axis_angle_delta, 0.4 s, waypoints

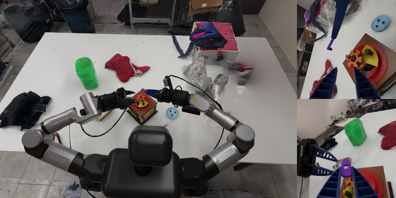R 447 5 254, 34 92 -18, 80 -39 -46, 20. L 425 87 234, 58 -64 -50, -73 -15 -67, 31. Camera -130 -32 1051, 55 3 -83, 5 -100 0

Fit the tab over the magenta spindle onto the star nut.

right position: 0.0 1.1 -0.2; rotation: -0.48 -0.81 0.34 10.2; gripper: 0.0
left position: 0.1 1.5 -0.9; rotation: -0.57 0.67 0.47 4.5; gripper: 3.2
